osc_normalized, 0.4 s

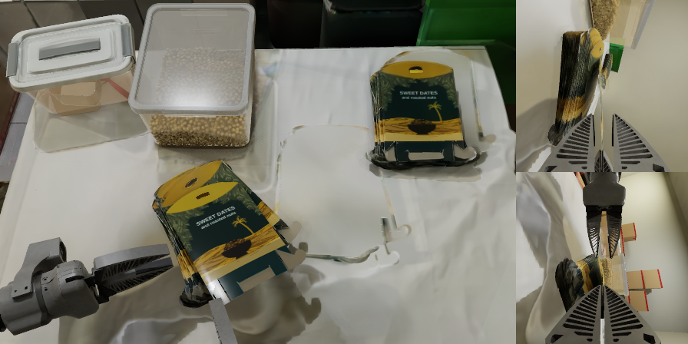R 317 -73 120, 90 38 -23, 26 -5 96, 1. L 396 28 107, 39 -91 -15, 26 -4 97, 31. Camera 208 -178 826, 43 7 -90, 4 -100 -6

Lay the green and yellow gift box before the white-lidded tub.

[0.002, 0.000, 0.000, 0.000, 0.000, 0.000, 1.00, 0.023, -0.056, -0.007, 0.000, 0.000, 0.000, 0.63]
